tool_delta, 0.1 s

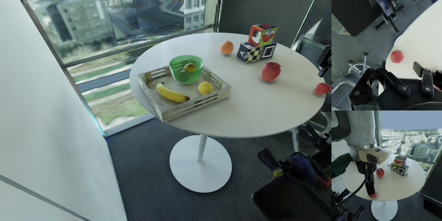R 574 364 490, 0 100 1, -98 0 20, 73. Camera 448, -6 71 70, 100 8 0

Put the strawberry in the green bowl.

R495502514499499500501
